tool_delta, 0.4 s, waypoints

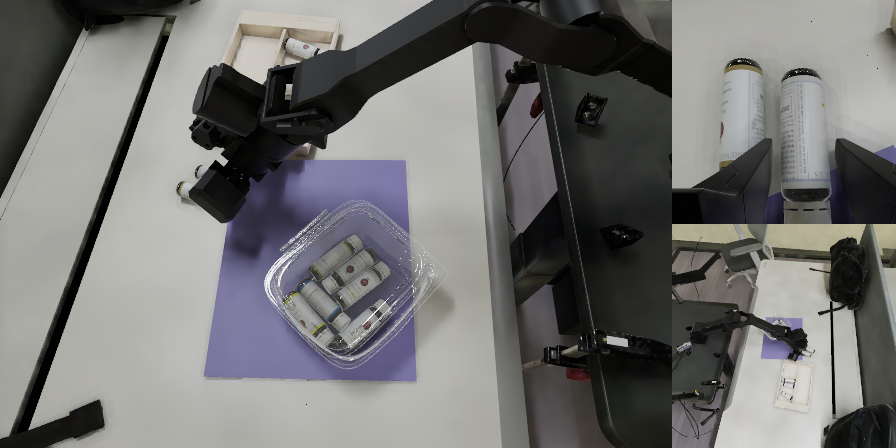R -176 555 362, -62 78 12, 39 17 90, 32. Camera 577, -2 89 45, 100 2 0

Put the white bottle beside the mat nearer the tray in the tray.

R499498503500500501485
